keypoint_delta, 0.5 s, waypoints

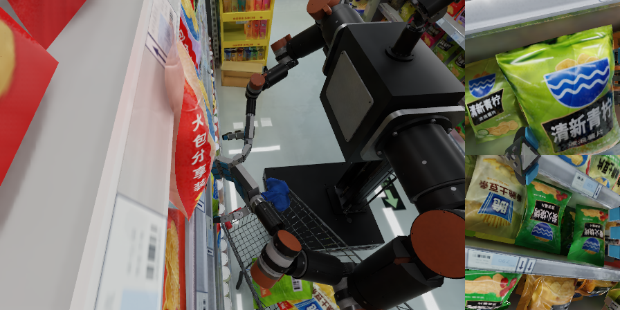R -37 963 727, -100 9 1, 4 33 94, 138, tips -101 -35 149, -161 -197 129, -134 -217 126, -104 -234 125. L -70 733 321, -91 13 -38, -40 -23 89, 116, tips -103 38 147, -143 184 138, -109 192 140, -75 200 139. Camera 583, 0 83 57, 100 0 0

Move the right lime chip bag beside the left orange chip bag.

R500500500500498496500502504t500499500i500501500m500501500r501501501 L498500528506503484492496516t500500500i500501500m500500500r500501500
